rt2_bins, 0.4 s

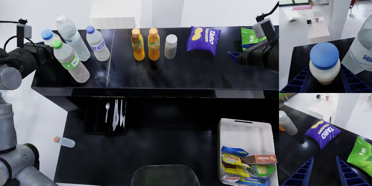R 525 -325 526, 71 34 -62, 43 -90 0, 56. L 636 373 520, 85 -24 -46, -27 -96 1, 64. Camera 141 -10 1099, 39 7 -92, -4 -100 -9

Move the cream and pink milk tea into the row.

0 128 128 128 128 128 128 116 128 128 144 128 128 128 134
